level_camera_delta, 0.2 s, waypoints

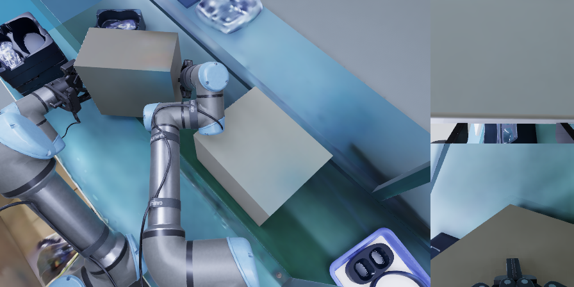R -119 861 611, -37 78 50, -7 52 -85, 0. L -437 868 645, 57 32 76, -3 93 -38, 87. Camera 1026, 0 92 39, 100 0 0

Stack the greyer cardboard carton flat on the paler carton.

R492493500501499501501 L505498499500501500499
